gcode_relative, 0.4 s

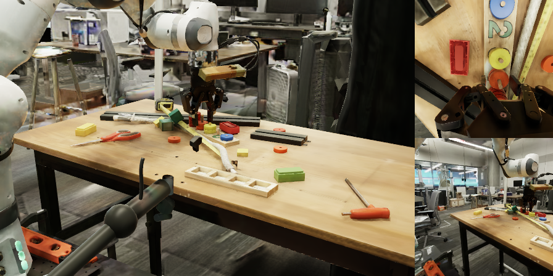R 715 13 37, 1 0 -100, -93 36 -1, 45. Camera -446 -809 437, 78 54 -30, 57 -82 0

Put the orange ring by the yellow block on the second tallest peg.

G91 G1 X-9.1 Y1.5 Z42.6 A0.0 B0.0 C0.0 S54.9
